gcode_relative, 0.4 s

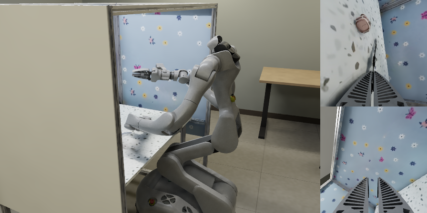R 564 -110 354, 90 43 8, 30 -46 -84, 25. L 435 -63 22, 11 -92 -38, -15 -39 91, 3. Camera -299 1606 812, 34 -87 -34, -93 -37 0

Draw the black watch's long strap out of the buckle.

T1 G91 G1 X0.0 Y0.0 Z0.0 A0.0 B0.0 C0.0 S26.3
T2 G91 G1 X-1.0 Y-1.1 Z1.3 A0.1 B0.1 C0.0 S15.5
